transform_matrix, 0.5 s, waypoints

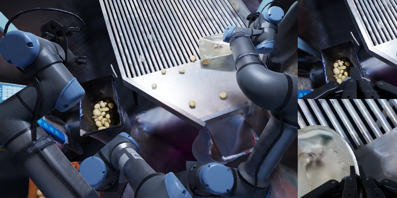R 759 -490 132, 31 3 -95, -16 -98 -8, 7. L 376 306 437, 50 1 -87, 1 -100 -1, 1. Camera -17 18 1014, 40 2 -92, 4 -100 0
right matrix: 0.939 -0.157 0.305 0.759 -0.175 -0.984 0.033 -0.490 0.295 -0.084 -0.952 0.132; gripper: 0.007
left matrix: 0.867 0.009 0.498 0.376 0.003 -1.000 0.014 0.306 0.498 -0.011 -0.867 0.437; gripper: 0.001

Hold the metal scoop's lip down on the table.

right matrix: 0.946 0.034 0.322 0.745 0.000 -0.995 0.104 -0.572 0.324 -0.098 -0.941 0.126; gripper: 0.000
left gripper: 0.000
